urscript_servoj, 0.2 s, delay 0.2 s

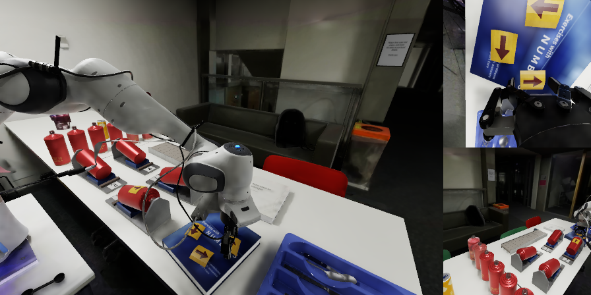R joints -40 53 -14 -81 15 132 13, 454 -563 41, -1 0 -100, 95 32 -1, 81. Camera 107 -782 570, 72 56 -41, 62 -79 2
servoj([-0.6946, 0.9280, -0.2458, -1.4124, 0.2611, 2.3018, 0.2254])
rq_move(17)

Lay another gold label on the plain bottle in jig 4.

servoj([-0.6959, 0.9096, -0.2406, -1.4251, 0.2663, 2.2991, 0.2097])
rq_move(18)
